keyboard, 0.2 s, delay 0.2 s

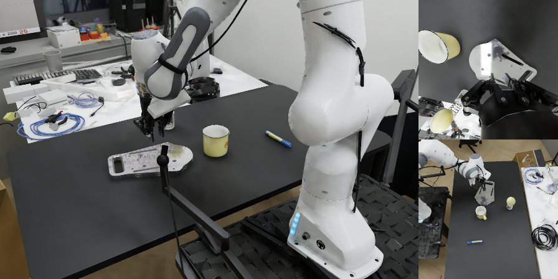R -171 570 1009, 0 99 15, -74 10 -67, 36. Camera 683, 0 50 87, 100 0 0

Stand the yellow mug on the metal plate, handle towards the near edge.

> d49 r2 w15 q4 l2 z6
